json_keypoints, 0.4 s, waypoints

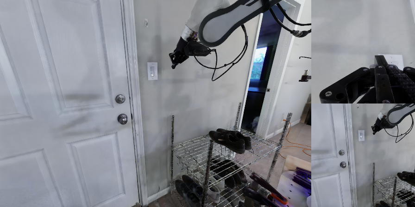R 635 73 519, 72 -14 -68, 16 99 -4, 0. Camera 145 554 475, 79 -55 -26, -58 -82 -3
{"arm": {"points": [548.8, 90.2, 601.0, 633.1, 63.0, 519.4, 636.4, 83.1, 518.7]}}

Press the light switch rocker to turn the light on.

{"arm": {"points": [606.7, 134.1, 646.1, 703.1, 110.2, 578.1, 706.0, 130.2, 578.2]}}
